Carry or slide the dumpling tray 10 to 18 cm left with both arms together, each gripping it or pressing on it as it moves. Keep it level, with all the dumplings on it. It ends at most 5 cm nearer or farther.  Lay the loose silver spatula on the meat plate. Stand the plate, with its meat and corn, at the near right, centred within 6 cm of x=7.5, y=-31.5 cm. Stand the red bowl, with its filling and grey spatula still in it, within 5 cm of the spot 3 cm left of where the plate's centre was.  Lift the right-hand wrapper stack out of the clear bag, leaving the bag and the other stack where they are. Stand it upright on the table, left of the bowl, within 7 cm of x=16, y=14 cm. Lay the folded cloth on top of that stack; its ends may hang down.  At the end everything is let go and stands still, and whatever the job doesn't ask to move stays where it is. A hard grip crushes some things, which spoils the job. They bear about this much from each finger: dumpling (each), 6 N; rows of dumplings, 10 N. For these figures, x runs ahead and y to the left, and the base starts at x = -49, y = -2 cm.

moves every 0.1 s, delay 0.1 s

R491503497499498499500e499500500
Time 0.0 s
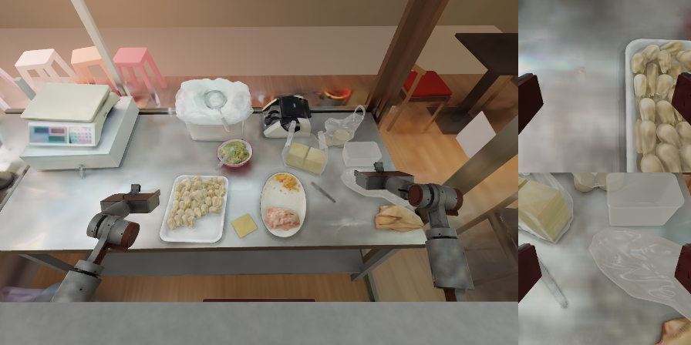C553 R605692392499568574600499502084e611653255 L394702375497567574600501503084e393655236 E500554

R467510490496491497500e497501500
R436519478492483494500e493501500
R412526464489477491500e490502500
R399530449488471488500e488502500
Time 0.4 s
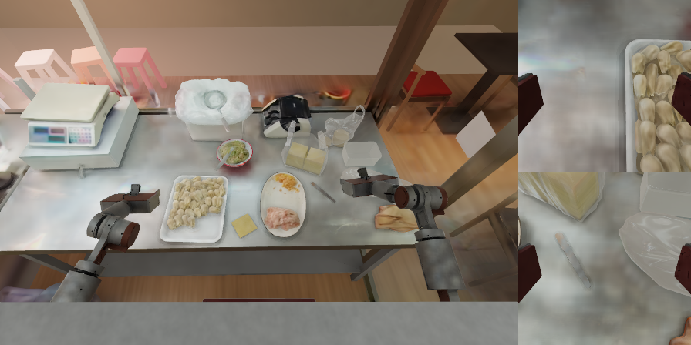C553 R581700382489576564597493525084e609654255 L394702375497567574600501503084e393655236 E500554

R398531436488467486500e487502500
R406531425488466484500e487502500
R419528420489467484500e488501501
R437523423491469484500e491501502
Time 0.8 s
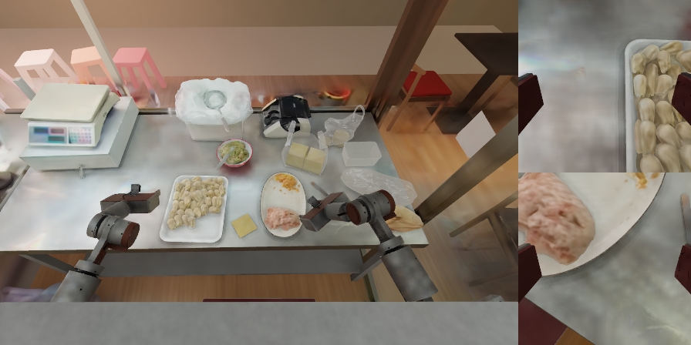C553 R541713352481589541570483570084e604654255 L394702375497567574600501503084e393655236 E500554

R455519432493474486500e493501502
R471514448495480489500e494500501
R485508469497488493500e497500500
R495502489500496498500e500500500
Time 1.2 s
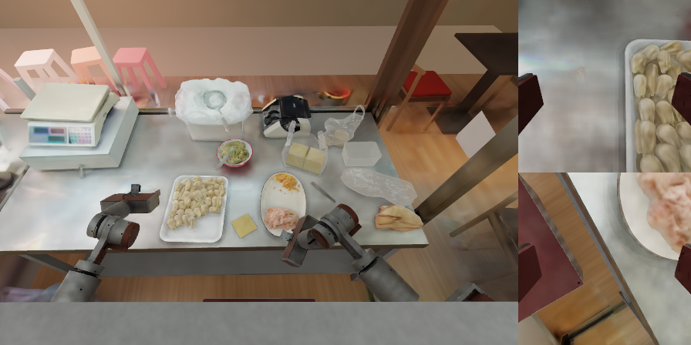C553 R527719329485595528542480588084e601655255 L394702375497567574600501503084e393655236 E500554

hold
R502501500
R502501500
hold
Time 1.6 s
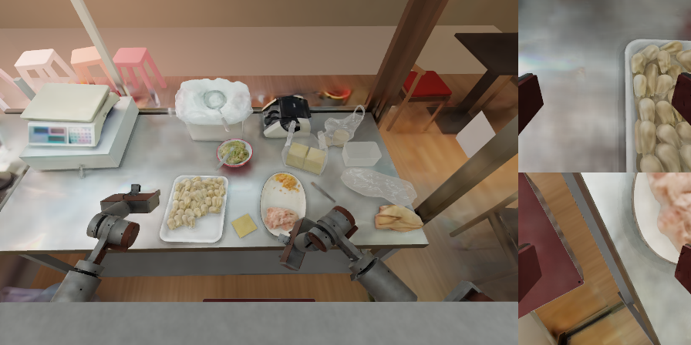C553 R526718329484594529542480588084e600655256 L394702375497567574600501503084e392655236 E500554

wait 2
B501503505
B502506511
B503509516
B504511518
B505512520
B505512521
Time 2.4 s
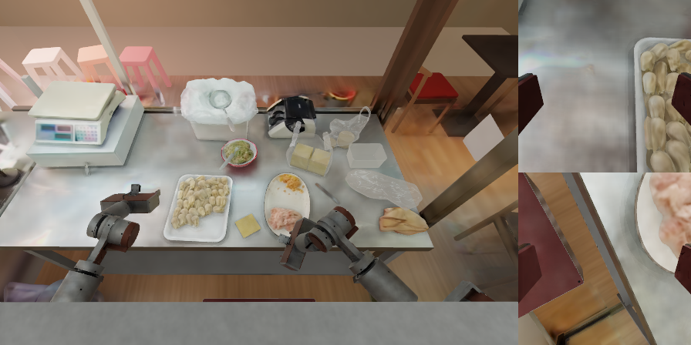C553 R525719330484594529541480589084e600655256 L392702374496567574600501504084e392655235 E500554

B505512522
B505512522
B505512522
B505512522
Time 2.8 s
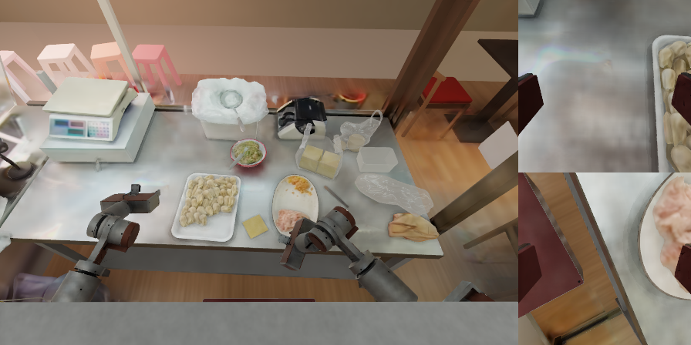C553 R524715336484594529541480589084e599652263 L391699381496567574600501504084e391652242 E500554

B505512522
B505512522
B505512522
B505512522
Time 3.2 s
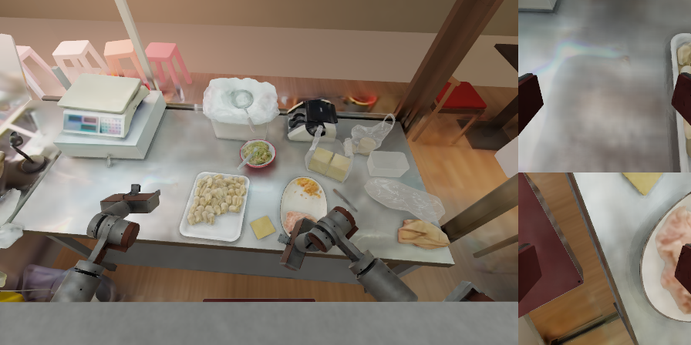C554 R524718327484594529541480589084e599654253 L392701372497567574600501504084e391655233 E500554

B505511522
B505511522
B505511522
B505512523
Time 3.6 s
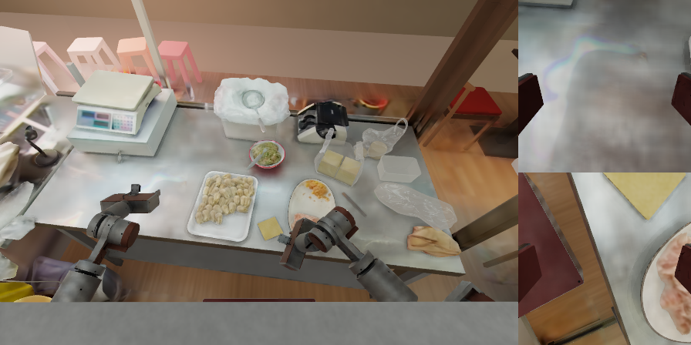C554 R524718328485594529542480588084e598654254 L391701373497567574600501503084e390655235 E500554

B505512522
B505512522
B505512522
B505512522
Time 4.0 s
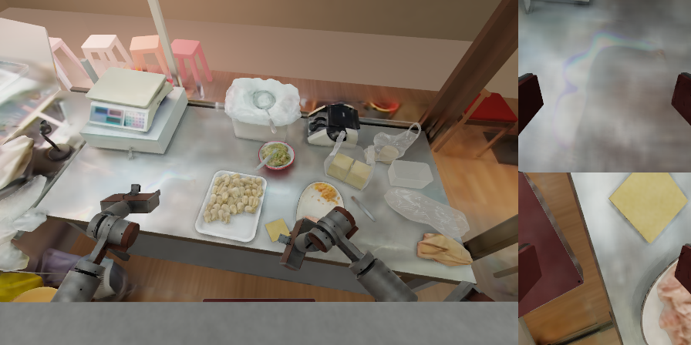C553 R530721328485594529542480588084e605657254 L398704374497567574600501503084e397658235 E500554

B505512522
B505512523
B506512523
B506512522
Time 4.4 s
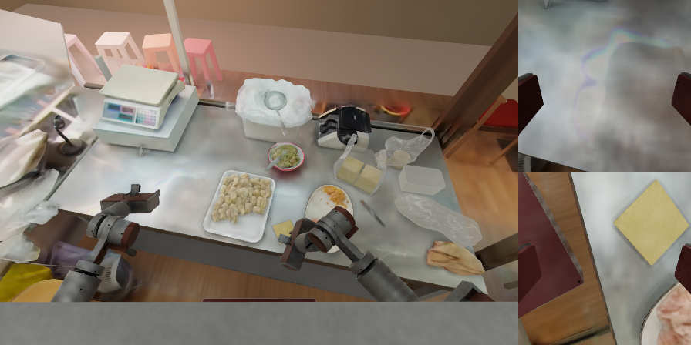C554 R522719326484594529541480589084e597655253 L389702371496567574600501504084e389656232 E500554

B506512522
B505511522
B505511522
B505511523
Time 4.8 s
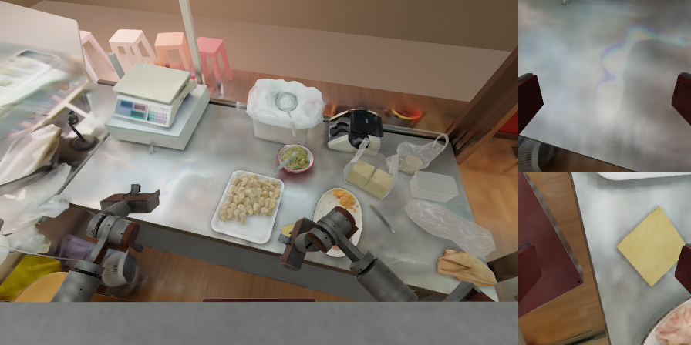C554 R523719330484594529541480589084e599655257 L391702373496567574600501505084e391656235 E500554

B505512522
B505512522
B505512522
B505512522
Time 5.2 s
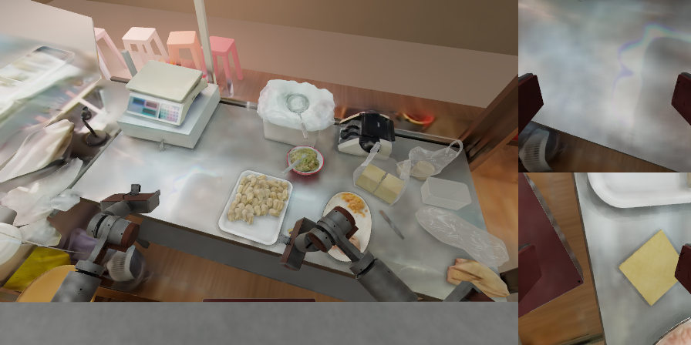C555 R524719322484594529541480589084e599655249 L392702367497567574600501504084e391656228 E500554

B505512523
B505512522
B505511523
B505511522
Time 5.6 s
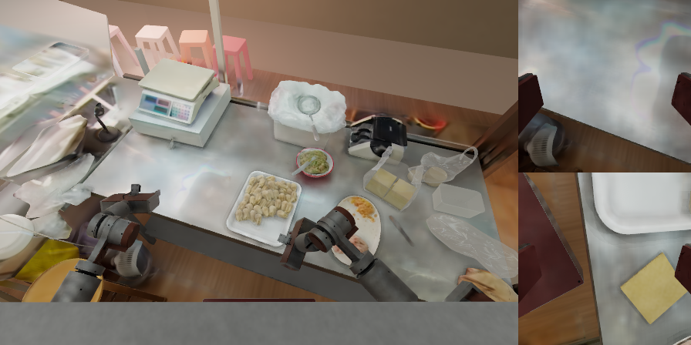C554 R523719327485594529542480588084e597655253 L391702373497567574600501503084e389656234 E500554

B505511522
B505512522
B505512522
B505512522
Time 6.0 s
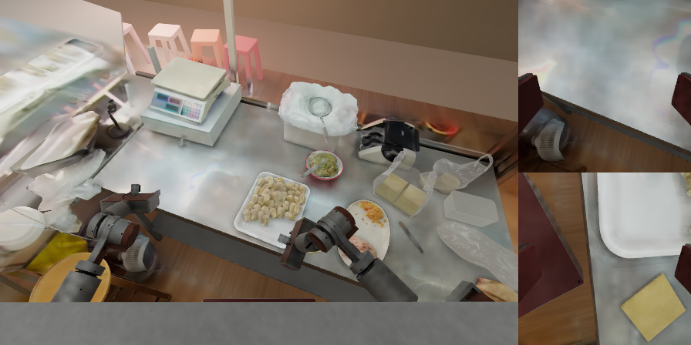C554 R523719328484594529540480589084e599655256 L390702372496567574600501505084e392656233 E500554

B504509517
B503505511
B502503507
hold
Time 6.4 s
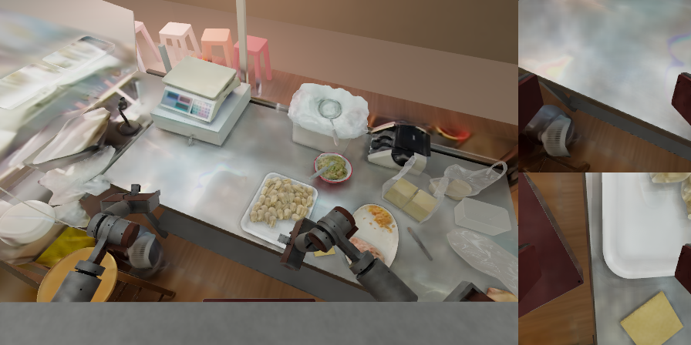C553 R523717327485594529543480588084e597653253 L392700374498567574600501503084e389653236 E500554

hold
hold
hold
hold
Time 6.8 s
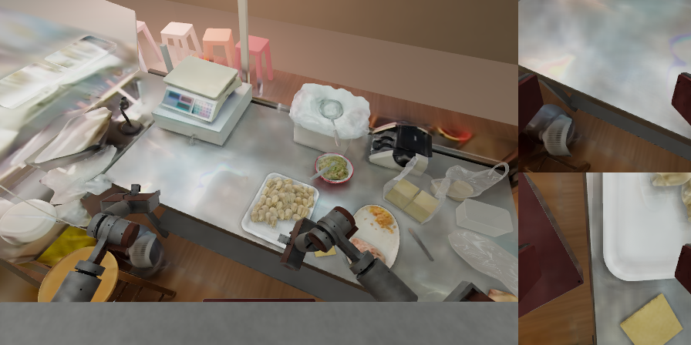C553 R524717327485594529543480588084e598653253 L392700374498567574600501502084e389653237 E500554

L503500501500501500500e500500501
L510502502499504501500e500500504
L521505504498508502500e500500509
L532508506497511502500e501500513
L541509507496514503500e501499517
L548510506496518504500e501499521
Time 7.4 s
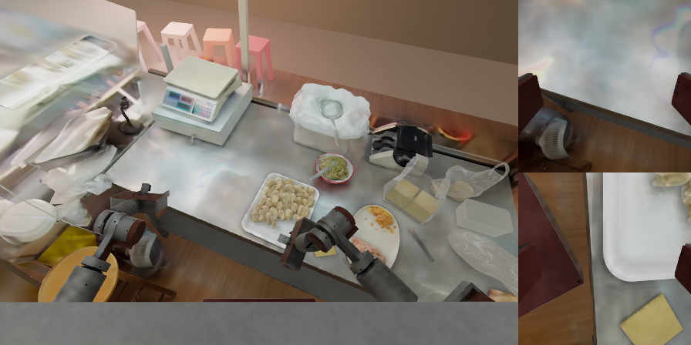C553 R524717327485594529543480588084e598653253 L405703376507570571599504486084e389653241 E500554

L555510505496522504500e501498523
L560510503496524505500e502497526
L563509500496526506500e502496528
L565509496497528506500e502495530
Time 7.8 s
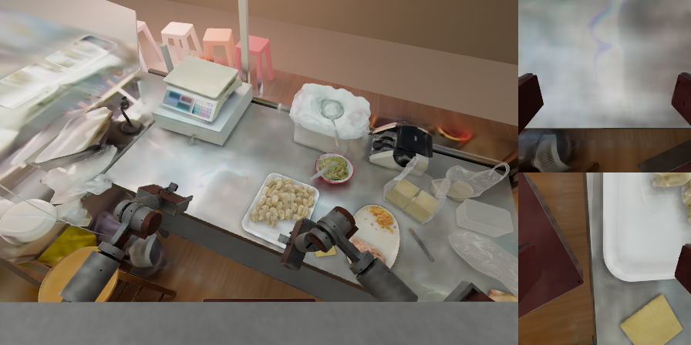C553 R524717327485594529543480588084e598653253 L430708377525576560587511451084e390652251 E500554

L564508493498530506500e503494530
L562507488498531507500e503493531
L559506485499532507500e503492532
L554506482500532507500e503490532
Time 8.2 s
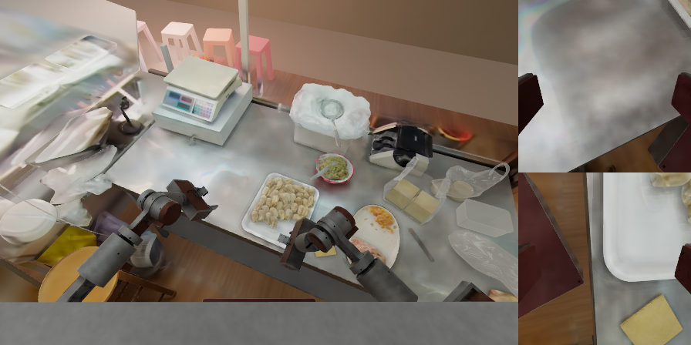C553 R524717327485594529543480588084e598653253 L456712371541581543553517417084e391649264 E500554

L548506479500531507500e503490531
L542505477500531506500e504489530
L535504477500530505500e504488528
L529504477501528505500e503488527
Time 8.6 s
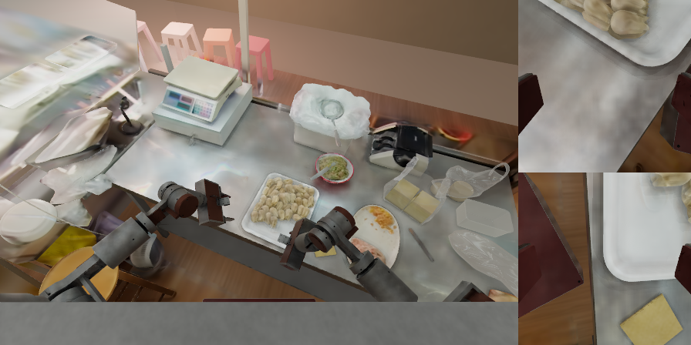C553 R524717327485594529543480588084e598653253 L474715361548585522508520402084e393645276 E500554

L523504478501526505500e503488524
L518503480501524504500e504489522
L513502483501521503500e503489519
L509502485500518503500e502491516
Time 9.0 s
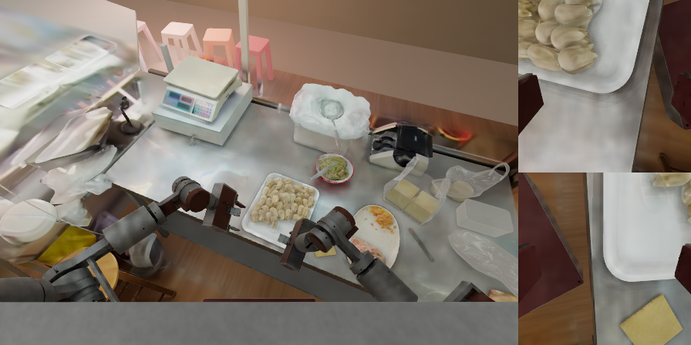C553 R524717327485594529543480588084e598653253 L482717352548588506472522407084e394641285 E500554

L506502488500514502500e502492513
L504500492500510501500e501495509
L502500495500506501500e500497505
Le500499502
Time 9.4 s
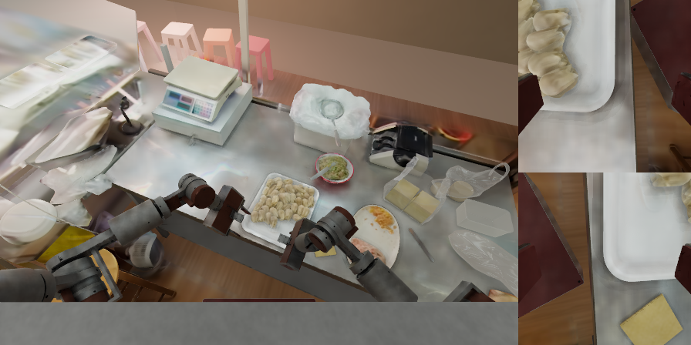C553 R524717327485594529543480588084e598653253 L484717348546589498457521412084e395638289 E500554

hold
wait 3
R499505503499500500495 L503505500500499500495
R497510505499500500495 L506510500500499500495
R496512506500500499490 L508511499501500499490
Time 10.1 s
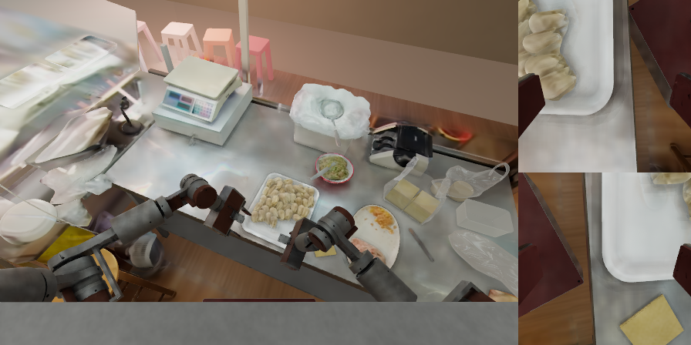C553 R524719329486595529543480588081e597653253 L485719349546589499457521412080e396638289 E500554

R497508505500500499490 L506508499501500499490
R497508505500500500490 L506508499500500500490
R497511506500500500490 L507510499500500500490
R498513505500500500490 L508511499500500500490
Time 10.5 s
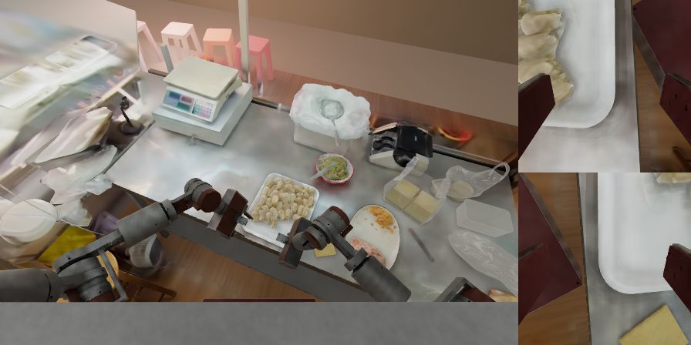C553 R523723331486595529543480588066e595652255 L488723348546589499457522412065e399639289 E500554

R497510505500500500490 L506510500500500500490
R498510504500500500490 L507510500500500500490
R497511504500500500490 L507511500500500500490
R498513504500500500490 L507511500500500500490
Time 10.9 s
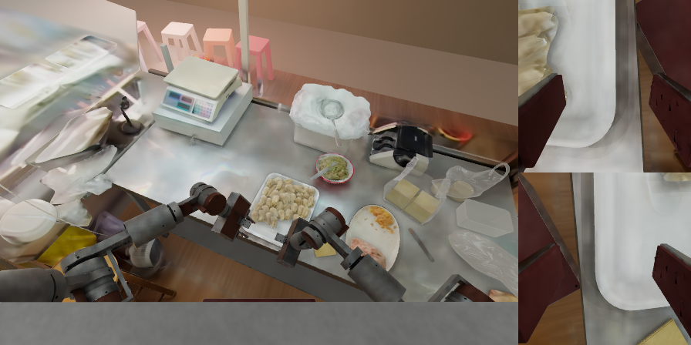C553 R522728332486595529543480588052e594652256 L490728348546589499457521412050e403638289 E500554

R498509504500500500490 L505508500500500500490
R499506503500500500490 L504505500500500500490
R499504502500500500490 L503505500500500500490
R499504501500500500491 L503505500500500500492
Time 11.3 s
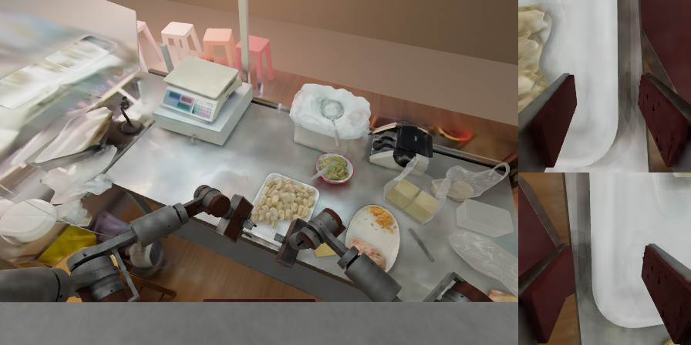C553 R522732334486595529543480588038e593652257 L492731347546589499457521412036e406638289 E500554

R499505501500500500494 L503504499
R499503501500500500490 L502502500500500500490
R500500500500500500490 L500500500500500500490
R500499500500500500490 L500499500500500500490
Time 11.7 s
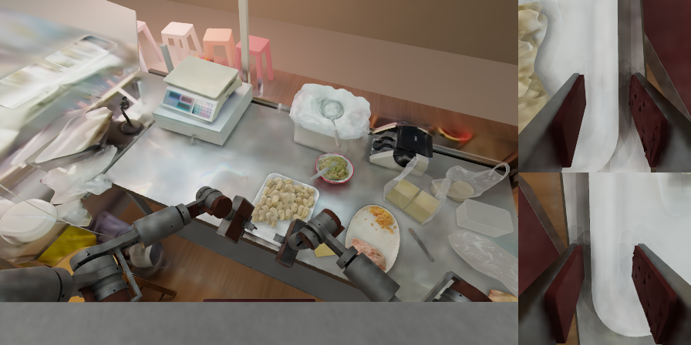C553 R522733334486595529544480588026e592652257 L493732347546589499457521412024e407638290 E500554

R500500500500500500490 L500500500500499500490
R500500500500500500490 L500500500500500500490
R500500500500500500491 L500500500500500500492
R500500500500500500493 L500500500500500500493
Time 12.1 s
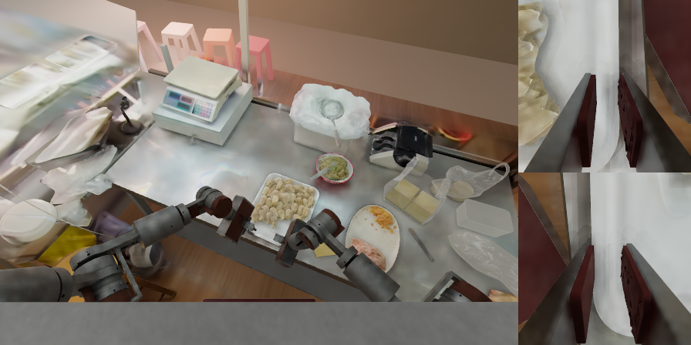C553 R521733334486595528544480588012e592652257 L493732347546589499457521412010e407638290 E500554

R500500500500500500494 L500500500500500500495
R500500500500500500495 L500499501500500500495
R500500500500500500495 L500500500500500500495
L500500500500500500495
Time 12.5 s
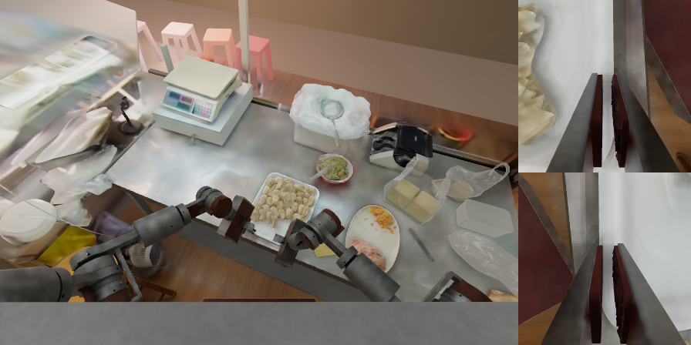C553 R521733334486595528543480588005e592652257 L493732347546589499457521412005e407638290 E500554

L500500500500500500505
hold
R498498501500500500505 L498498501
R496496502 L496496502
R492497503 L492497503
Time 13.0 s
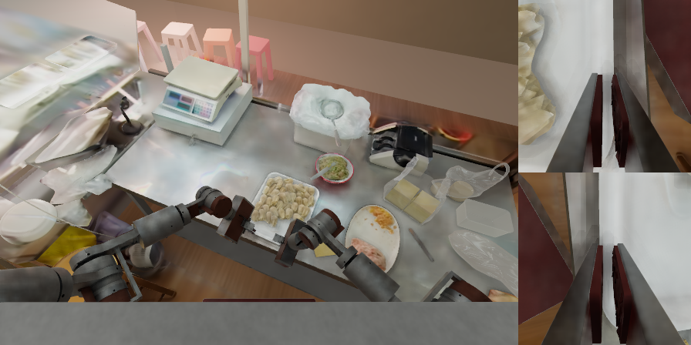C553 R521732334486595528543480588005e591651258 L492732348546589499457521412005e406638290 E500554

R488498505 L488499504
R486499507 L487500506
R489499505 L490500504
R490499505 L490500504
